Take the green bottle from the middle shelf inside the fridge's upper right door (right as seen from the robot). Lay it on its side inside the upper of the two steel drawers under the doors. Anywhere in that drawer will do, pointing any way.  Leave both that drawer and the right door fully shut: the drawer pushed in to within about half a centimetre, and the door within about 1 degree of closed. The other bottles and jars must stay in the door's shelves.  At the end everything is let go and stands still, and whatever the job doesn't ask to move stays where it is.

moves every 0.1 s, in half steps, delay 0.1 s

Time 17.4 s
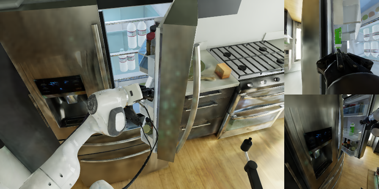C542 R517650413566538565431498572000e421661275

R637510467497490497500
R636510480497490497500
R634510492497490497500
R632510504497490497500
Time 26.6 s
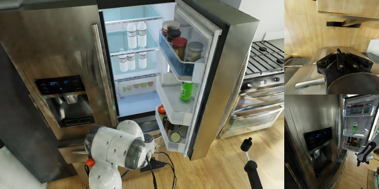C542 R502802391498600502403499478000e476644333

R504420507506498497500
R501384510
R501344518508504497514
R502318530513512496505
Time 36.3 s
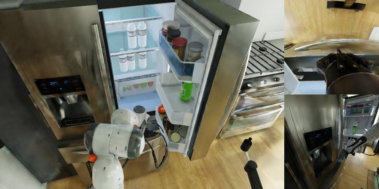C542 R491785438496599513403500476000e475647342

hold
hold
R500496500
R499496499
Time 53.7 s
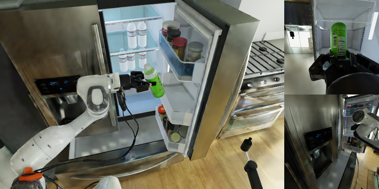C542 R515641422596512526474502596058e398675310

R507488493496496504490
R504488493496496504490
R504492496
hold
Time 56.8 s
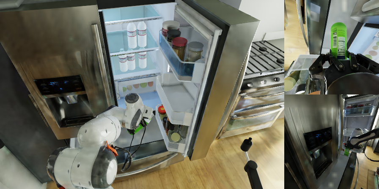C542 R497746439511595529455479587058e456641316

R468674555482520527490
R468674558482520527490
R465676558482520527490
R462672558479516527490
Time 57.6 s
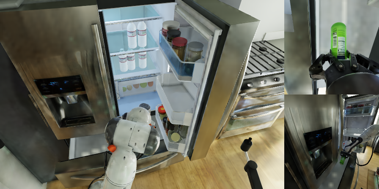C542 R490797449487599506471490595058e490658354

R463598528477498506490
R469584517484500501490
R473574507489500500490
R476568502492500497490
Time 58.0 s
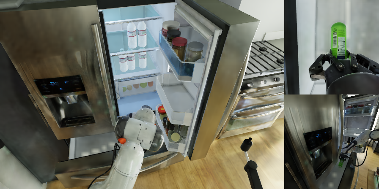C542 R488813453480598497470497595058e496672366

R479564499493500496490
R477552500496500496490
R473546496
R469536494
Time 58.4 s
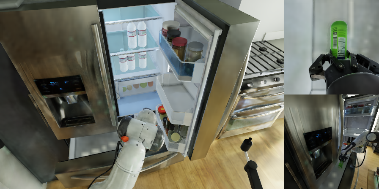C542 R489821454480598495470499595058e497678370

R467526493
R466518492
R466512492
R466512492
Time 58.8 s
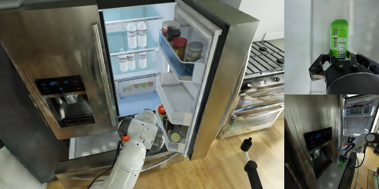C542 R489823455480598495470499595058e498680372

R467512490
R473512487
R479512487
R483510486
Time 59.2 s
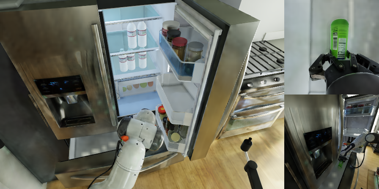C542 R487823455481598495469499595058e497680372

R483510486
R486510486
R487510487
R489508486
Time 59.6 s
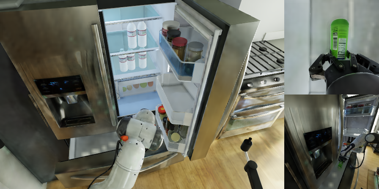C542 R487824455482598495469499595058e496680372

R489508486
R490508487
R490508487
R490506487497502500521
R491504486497502500521
R491500486497502500525
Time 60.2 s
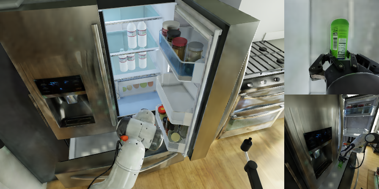C542 R486824455482598495470500595061e496680372

R496496490497500500518
R507476496500500500509
R513460499
R521416499
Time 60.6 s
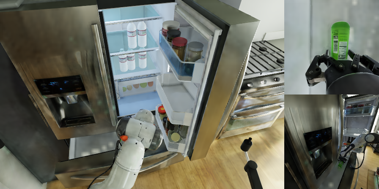C542 R484825454482598494470500595083e495679372

R530374498
R525330486504494496500
R517304472506488494500
R503298449511478491491
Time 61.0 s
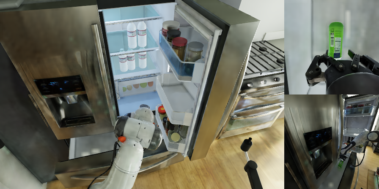C542 R488811458484599497469498595083e494672368

R494302429511472489491
R500330398510466487482
R509356374508462486489
R526398343504456487472
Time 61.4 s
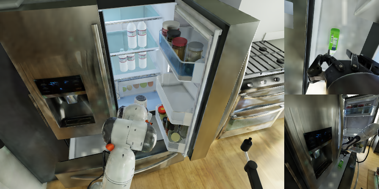C542 R487785454490599503456493590066e485656353

R540428320503454489481
R549454303501450487462
R554468295501448487472
R554476295503446486462
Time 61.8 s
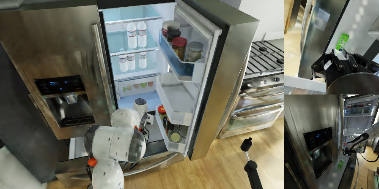C542 R491776433494600503436494577037e474645336

R554480298504446484471
R549496317507452484477
R540510334508460486486
R525516375508470489500
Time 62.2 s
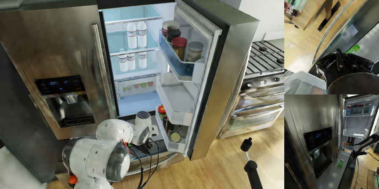C542 R499776406500600502418499558002e462640320

R514516409507478493500
R507504448507486496500
R503494475507492499500
R501488487506494500500
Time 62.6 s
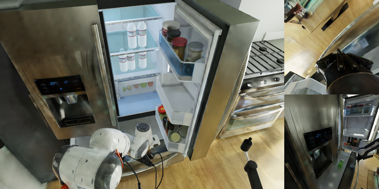C542 R502780393503600504413501549000e458640313

R501488493
R503488494
R501488493
R501490493
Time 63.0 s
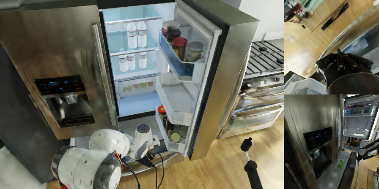C542 R502780393503600505412500548000e457640312

R500492494
R501496496
hold
hold
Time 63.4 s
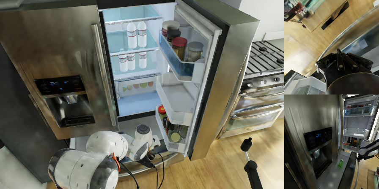C542 R502778392503600506412500547000e455640310

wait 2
R500514500
R500526497
R501554496
R503580497
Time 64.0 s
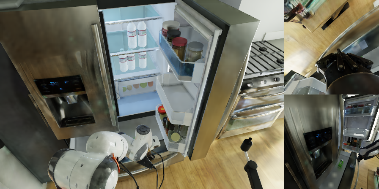C542 R502779391504600506412500547000e456640311

R501584501
R500582506
R500558520
R499538530499498499500
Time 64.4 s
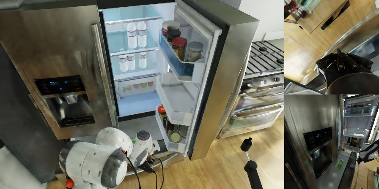C542 R502789390503600507412499548000e462640318

R497520545501498499500
R495512557503498497500
R489508574506498497500
R485510586506496497500
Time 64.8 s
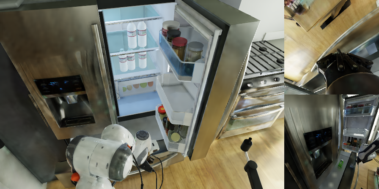C542 R501791394504600508411500546000e466641323

R479512606507494496500
R472510636513492496500
R465510666517492497500
R458510687520490497500
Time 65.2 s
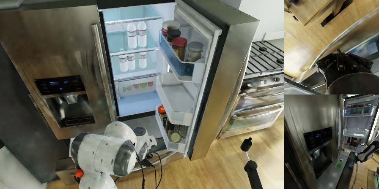C542 R500791402507599509409503542000e469641327

R455510698521490499500
R454510702523490500500
R453510701523490500500
R454510697523490500500
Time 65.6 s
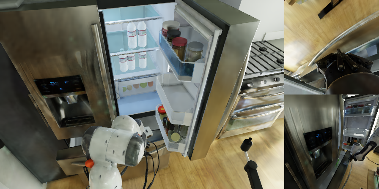C542 R495791422509598515407503536000e475645336

R457510683523490500500
R460510668520490500500
R464510647517492500500
R468510629514494500500
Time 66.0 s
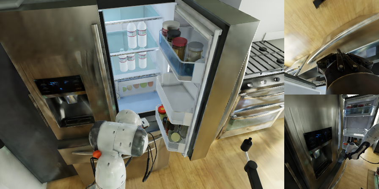C542 R491791442509597523405502531000e478650347

R472510608513496501500
R478510591510498501500
R480510576508498500500
R482512569507500499500
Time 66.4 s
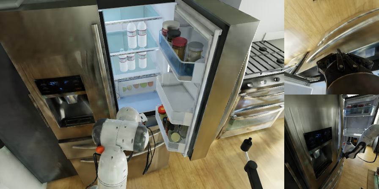C542 R488791453509596527404501529000e479653352

R483510562
R483510559
R486510551
R487510544
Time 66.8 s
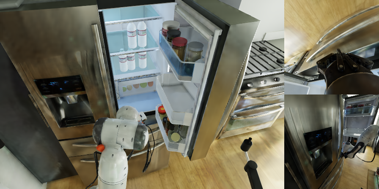C542 R487791457509596528404501528000e478654354

R489510540
R489510540
R489510540
R489510540
R489510540
R489510540
R492504525
R496498513
R503478477
R511458443
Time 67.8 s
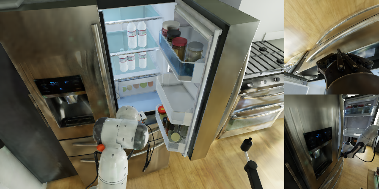C542 R487791457509596528404501528000e478654354

R517414424506500500500
R518380411506498497500
R521350411507496493500
R519336409504494490500
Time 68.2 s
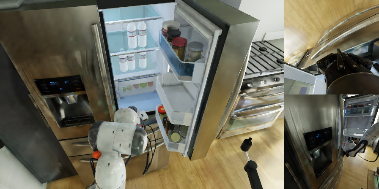C542 R490779451508595532404499529000e475648343

R524334408504492487514
R528334412503492486508
R532336416503492486512
R536340421504492487500
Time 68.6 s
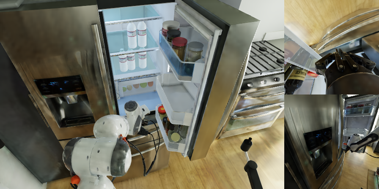C542 R494754442512593536403503525010e463641320

R536340423504492487514
R535344428506490489508
R534344429506490489513
R532346433506490489506
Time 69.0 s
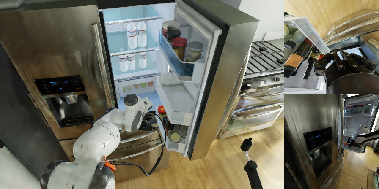C542 R501728432517590540403509521023e453641300

R535344439504490490512
R537342443504492490506
R539340446504492490512
R542342449504492487507
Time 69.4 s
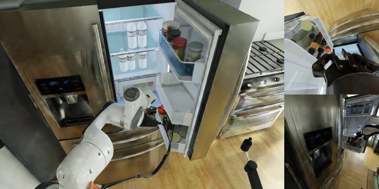C542 R506704423519587545402513517035e447645284

R546342450503492486513
R549344450501492484508
R555356453500494486512
R561366456501494487507
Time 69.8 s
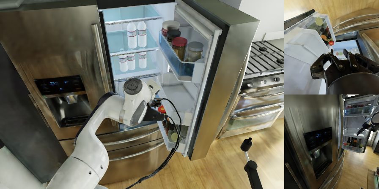C542 R511679415521583551402517513049e445649277

R571404460503496489508
R578434464504498493500
R588492471506502497500
R593534477507504501500
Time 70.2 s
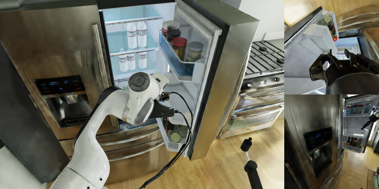C542 R519663408522579557403520511057e446650273

R579550488507504501500
R562552497507504501500
R535536504
R517520508
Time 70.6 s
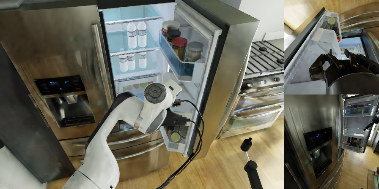C542 R530668404522577559402517513057e448650272

R510508510
R507502510
R509502508
R510504510
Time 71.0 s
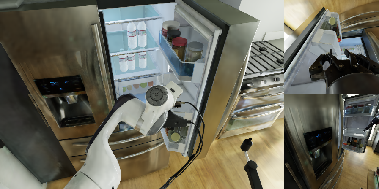C542 R531669404522577560402517513057e449650271

R509504508
R509504506
R507502504
R507502504
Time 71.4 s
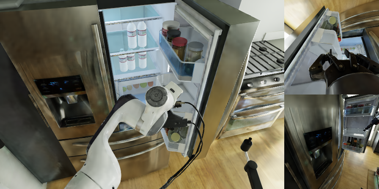C542 R531670404522576561403518514057e449650271

R506502503
R506500503
hold
hold
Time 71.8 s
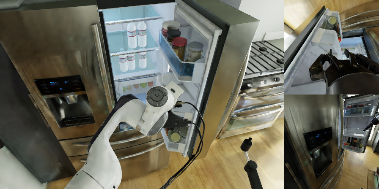C542 R532670405522576560403518514057e449650272

R501496499
R501496499
R501496499
hold
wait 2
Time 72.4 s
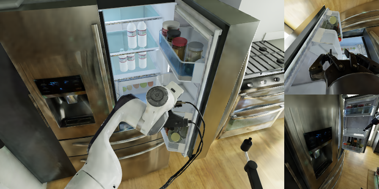C542 R532670405523576561403518514057e449650272

hold
hold
R503508506
R504516510
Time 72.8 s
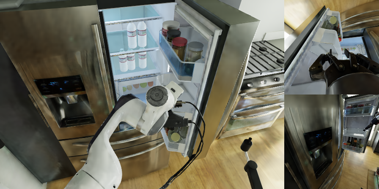C542 R532670405523576560403518514057e450650272

R511534525
R517550540
R521564549
R523572551
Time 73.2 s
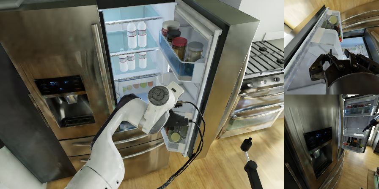C542 R533674408523577560403518514057e451648274

R519562541501498499500
R514546531
R500526517
R489512506504500499500
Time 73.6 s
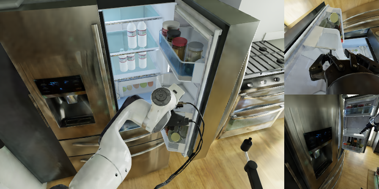C542 R536682415523578559403518514057e455646279

R476504499
R466504494
R453504496504506499500
R445502496506508500500
